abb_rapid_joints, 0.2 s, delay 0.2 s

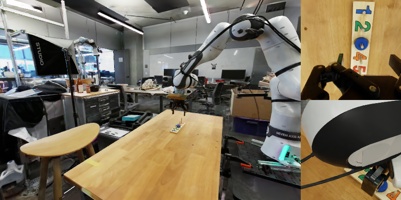R joints 9 23 -24 -122 16 142 64, 553 -149 110, -1 0 -100, 100 1 -1, 82. Camera 246 804 433, 50 -84 -20, -86 -51 0
MoveAbsJ [9.5,23.3,-24.5,-121.7,16.1,142.0,63.8], vmax, fine, tool0;
g_MoveTo 82.4;

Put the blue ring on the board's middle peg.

Stop;
